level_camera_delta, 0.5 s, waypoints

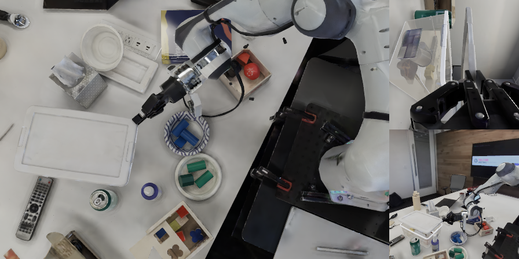R -166 1105 254, -75 1 -66, -2 -100 1, 12. Camera 1264, 0 98 20, 100 0 0

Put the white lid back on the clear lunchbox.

R498502500503500500488
